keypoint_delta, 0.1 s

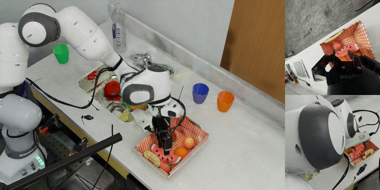R 83 1190 754, 9 91 -40, -34 41 85, 55. Camera 1288, 0 75 66, 100 0 0

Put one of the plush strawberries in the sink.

R509536488507496499506499498
